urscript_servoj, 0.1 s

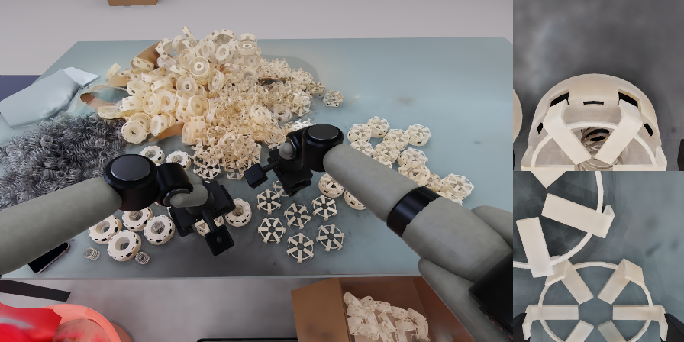R joints -38 9 -43 -58 -50 6 -75, 543 -81 18, -1 0 -100, 93 38 0, 61. L joints -39 37 -58 -89 -46 -18 -70, 441 111 31, 1 0 -100, -50 86 0, 78. Camera 228 0 538, 57 -1 -82, -2 -100 0
servoj([-0.6589, 0.1526, -0.7464, -1.0131, -0.8667, 0.1063, -1.3064]) # right
rq_move(81) # right
servoj([-0.6825, 0.6470, -1.0108, -1.5518, -0.8052, -0.3079, -1.2146]) # left
rq_move(35) # left

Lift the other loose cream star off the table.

servoj([-0.6576, 0.1574, -0.7529, -1.0218, -0.8656, 0.1121, -1.3079]) # right
rq_move(96) # right
servoj([-0.6852, 0.6496, -1.0102, -1.5567, -0.8033, -0.3037, -1.2157]) # left
rq_move(32) # left
